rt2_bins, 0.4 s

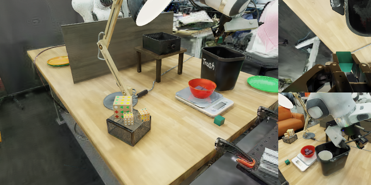R 546 -354 189, 41 -35 -84, 57 82 -6, 25. Camera 27 563 433, 70 -52 -49, -61 -79 -2

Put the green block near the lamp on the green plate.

0 86 117 123 133 131 99 255
